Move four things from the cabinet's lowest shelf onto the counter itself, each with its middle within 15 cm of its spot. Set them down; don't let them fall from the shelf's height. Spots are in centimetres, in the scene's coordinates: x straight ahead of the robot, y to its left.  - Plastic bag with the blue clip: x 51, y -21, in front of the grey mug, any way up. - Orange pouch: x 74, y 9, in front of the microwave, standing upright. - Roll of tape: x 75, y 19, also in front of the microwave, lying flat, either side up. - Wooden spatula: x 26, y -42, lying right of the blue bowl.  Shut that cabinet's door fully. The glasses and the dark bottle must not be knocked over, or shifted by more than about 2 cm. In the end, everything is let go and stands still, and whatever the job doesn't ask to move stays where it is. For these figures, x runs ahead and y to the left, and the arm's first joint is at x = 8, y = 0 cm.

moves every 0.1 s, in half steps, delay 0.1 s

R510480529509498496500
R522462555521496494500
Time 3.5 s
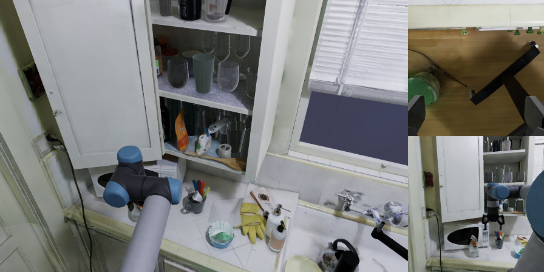C536 R441721423501600501592499460085

R535436591534494489500
R545416619546492484500
R553402638554490483500
R544420611542492485500
R547416617544492485500
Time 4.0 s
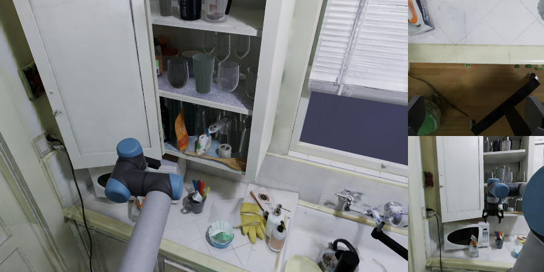C536 R446711436507598519593501463085

R548412621546492484500
R552402634550492484500
R557394645556490482500
R546416615544492485500
R547414617544492485500
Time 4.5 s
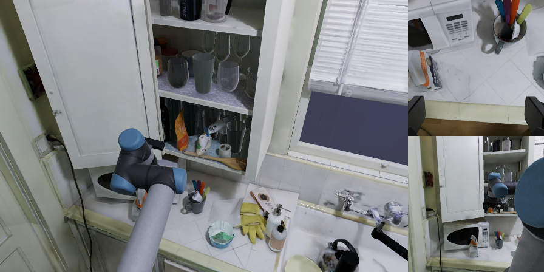C536 R453697455513589543595502468085

R548412621546492484500
R552404634550492484500
R557394645556490482500
R544418613544492487500
R544416615544492485500
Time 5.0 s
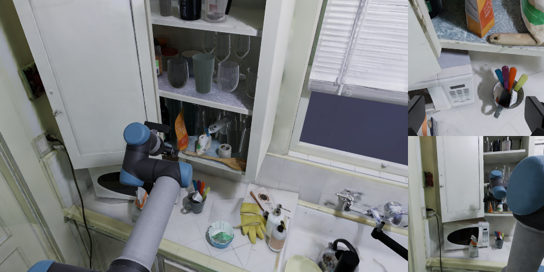C536 R461683474517574565596501472085

R540426602538492488500
R536430597536494488500
R527448572527494490500
R518466547519496494500
R512482526509498496500
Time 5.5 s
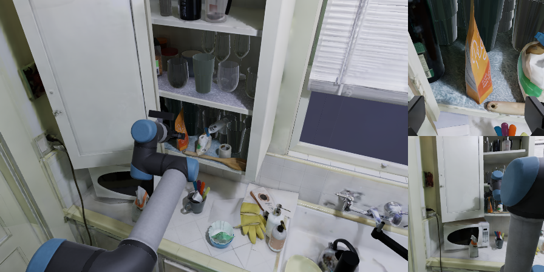C536 R466672489519559579597500476085

R507492513
R504498507
R503502504
hold
hold
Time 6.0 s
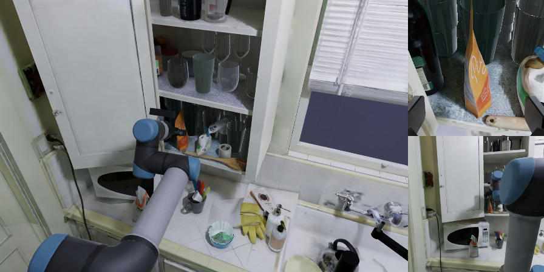C536 R467670492519556581597500477085

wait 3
R500506510504498499471
R503510522506498499471
R505514532508496498471
R508516537510496498490
R509516543510496498475
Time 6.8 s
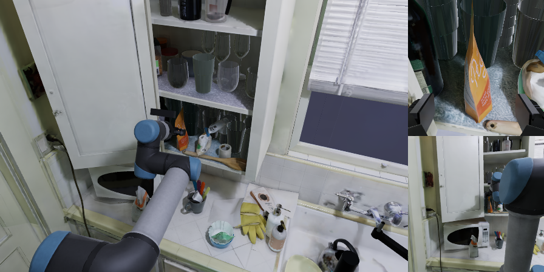C536 R468671494519554582597500478063

R509516545508498498489
R508514547506498499489
R508514547504498499489
R506508540
R504506540
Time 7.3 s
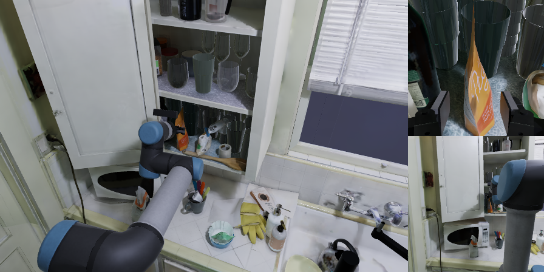C536 R469674501518551584598500479045

R505504542
R505502544
R506502548
R504500540
R504500540
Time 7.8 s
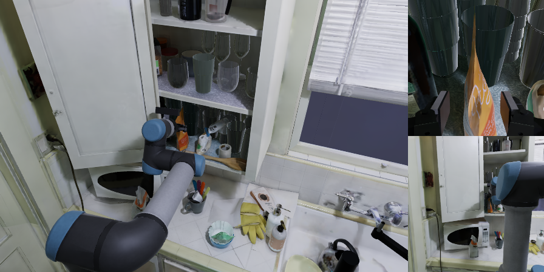C536 R470675507518551584598500479045

R505500542
R503500544
R502500538
R501500526502500500460
R499498516502500500460
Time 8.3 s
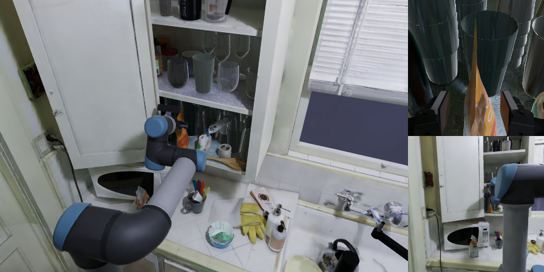C536 R471675513518551584598500479045

R498498509502500500460
R499498504
R498498502500500500470
R498498502500500500484
R498498500500500500487
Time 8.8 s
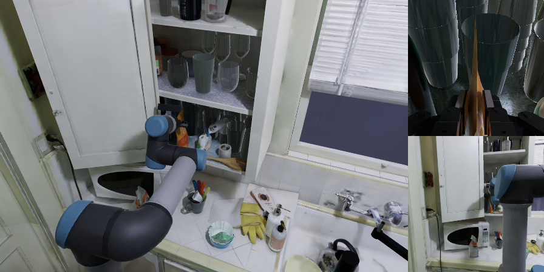C536 R471675514518550585598500479013

R498498500500500500487
R500500500500500500487
R500500500
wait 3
R496490489
R494478479
R480456445
R470436414
R460420386
R451410365
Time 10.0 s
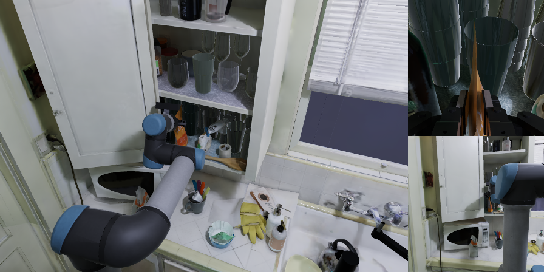C536 R469671510518550585598500479012

R445402354500502500490
R456424385
R453422383500504500490
R451420382500506500490
R445412373500508500490
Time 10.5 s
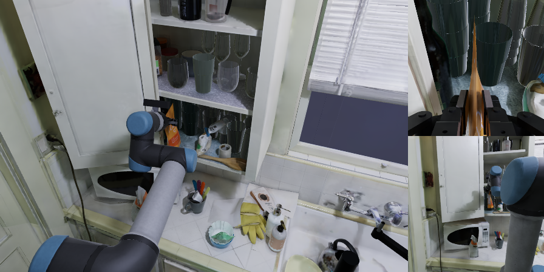C536 R462658491519550584598500479012

R447414380500508500490
R451420392502508500490
R465442421
R479460447
R488476470
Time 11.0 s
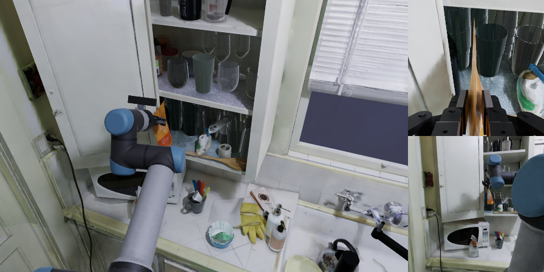C536 R455647476522550584597500475012

R494486483
R498492490
R498494492
R499496494
R499496496
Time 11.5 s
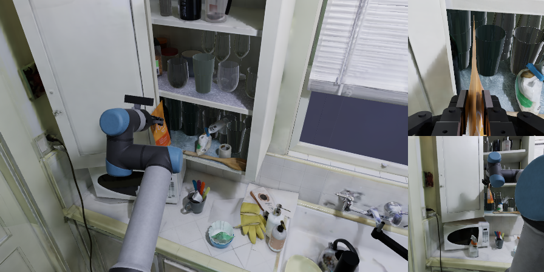C536 R454645473523550584597500474012

hold
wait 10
R492510502498500502490
R472532502497500505490
R441564500493502508490
R401606494488502509490
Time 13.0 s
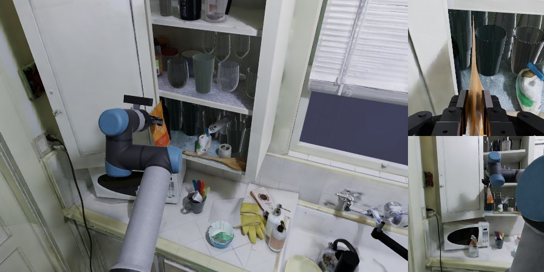C536 R453645473522550584597500474012

R361644482486504511490
R324678461484504510490
R353646463487504507490
R336660440489504504490
R325672414490504502490
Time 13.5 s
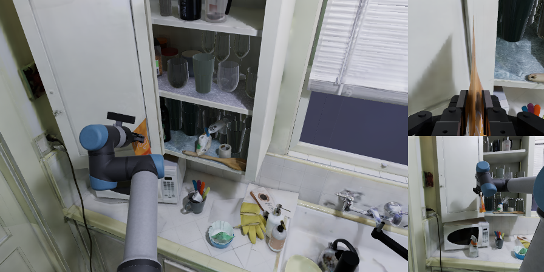C536 R433665470521557580596503472012

R360638425494502499490
R346652397
R342654371501502494490
R377624391
R375628369505500493490
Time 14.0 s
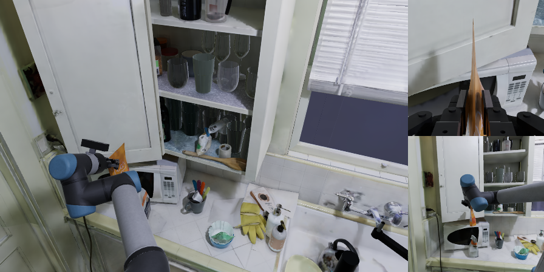C536 R410687457522560577596502471012

R384622355511498492490
R390618343514496491490
R402608343517494492490
R424590359517494494490
R447566391515494495490
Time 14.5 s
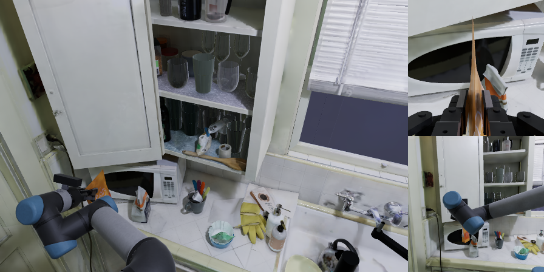C536 R392705436523555580596500472012

R468542425510496498490
R483524457506498499490
R491514477
R498508488
R499506494
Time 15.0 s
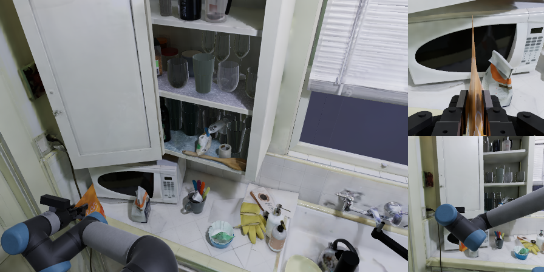C536 R387711425522550583597500474012

R501504496
R502504498
hold
hold
hold
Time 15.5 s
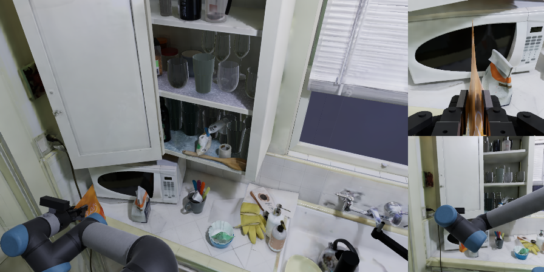C536 R387712424522550583597500474012

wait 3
R496502509
R488516533
R480538570500502500490
R472564612498504500490
R471592655498506500490
R476620691498508502490
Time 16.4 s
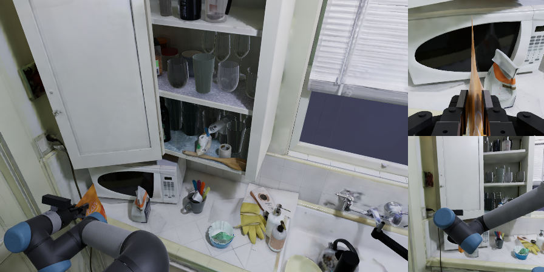C536 R385716431523551583596500473012

R492644716498508502490
R499618674498506502490
R515632679500506502490
R533642677502506500490
R548654680502506500490
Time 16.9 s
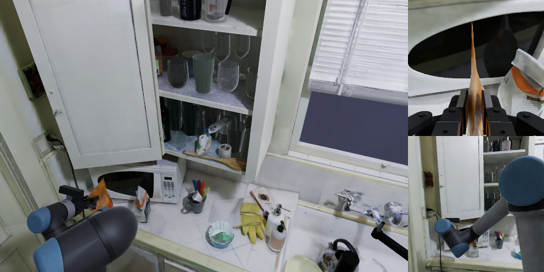C536 R383735459526552582595500470012

R560656671504506499490
R563642646504506499490
R553610609
R537574572
R523542542
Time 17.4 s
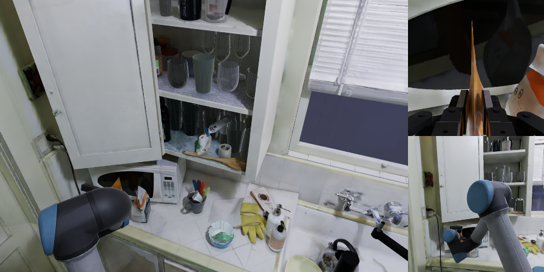C536 R391757481529550581594500467012

R511520524
R505508513
R502502508
R499500506
R499498504
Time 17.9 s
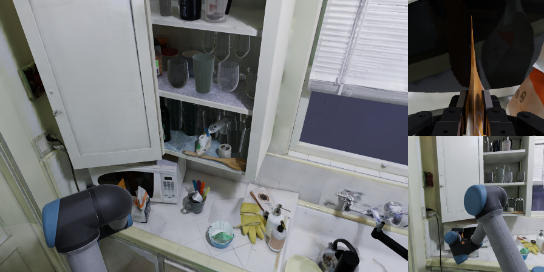C536 R393761485529550581594500466012

hold
hold
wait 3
R508510500500498500490
R515520501500496500490
R515522501
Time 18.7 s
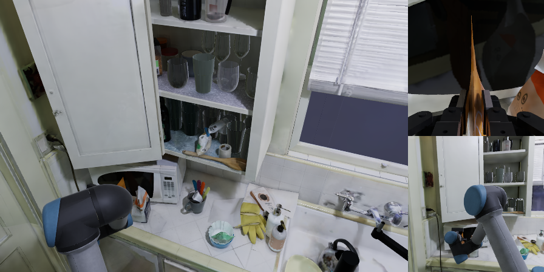C536 R393761486529550582594500467012

R515524501
R510522500
R508516498500498500528
R506512499500498500528
R504508497500498500528
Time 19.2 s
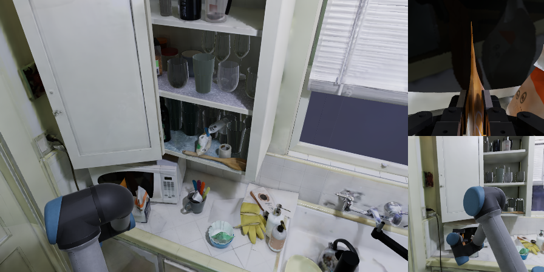C536 R395763486528550582595500468012

R504506497498498498528
R502506498498498498518
R502506498
R502504498
hold
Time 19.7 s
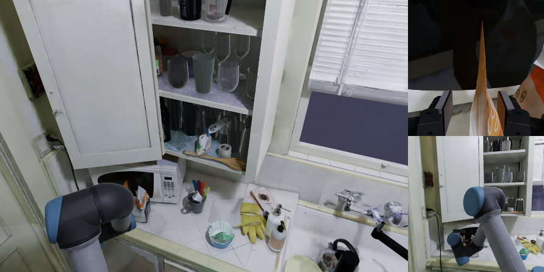C536 R395764486527550582595500469040

hold
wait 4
R492476473
R485456446
R477434417
R472420395
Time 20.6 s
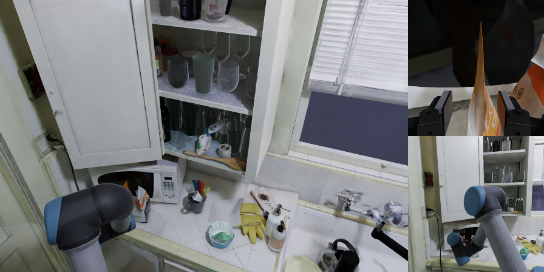C536 R395763483527550582595499469040

R480430402
R490444414
R499460429
R504474448
R511486457
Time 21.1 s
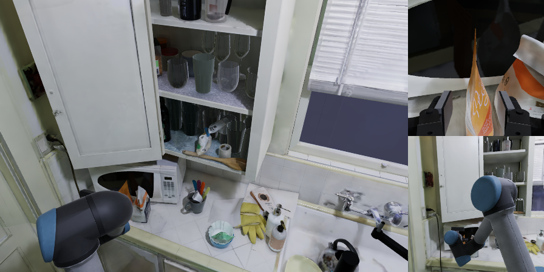C536 R392754470527550582595499469040

R519496463
R526502466
R528506468
R535504472
R538502478
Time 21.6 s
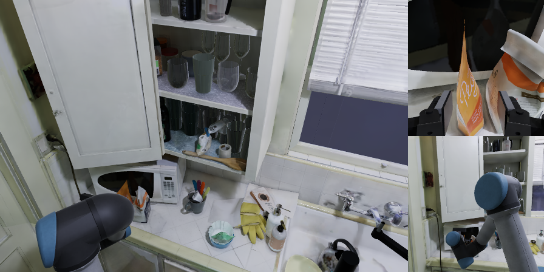C536 R395754465527550582595499469040

R543500481
R542498485
R543492491500500502505
R542488497500500502505
R543484501500500502505
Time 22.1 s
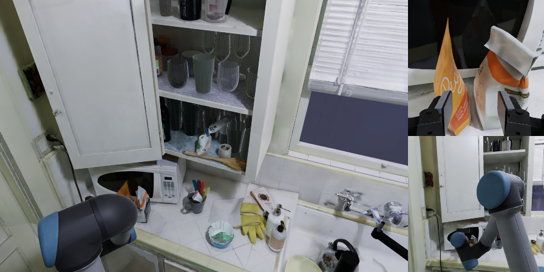C536 R401754462527551582595499469040

R544480503500500502505
R544480503
R544476505500500500505
R544474507502500500505
R543474509502500500505
